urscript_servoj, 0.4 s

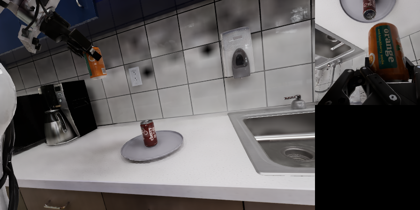R joints 4 -43 21 -146 -27 125 69, 422 89 380, 53 -41 -75, 61 79 0, 58. Camera -41 -276 275, 92 35 -17, 31 -93 -19
servoj([0.0670, -0.7424, 0.3635, -2.5407, -0.4629, 2.1761, 1.2072])
rq_move(85)

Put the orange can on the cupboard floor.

servoj([0.1516, -0.7289, 0.1549, -2.2573, -0.3872, 2.0588, 0.7751])
rq_move(201)
